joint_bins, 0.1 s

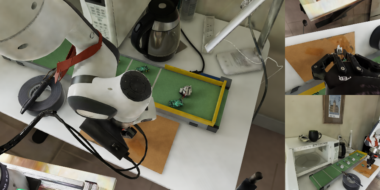R joints -31 9 -15 -154 38 151 -60, 262 -243 58, 10 26 -96, 37 89 28, 29. Camera -52 -413 818, 51 12 -85, 23 -97 0

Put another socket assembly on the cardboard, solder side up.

128 131 129 129 129 129 127 0
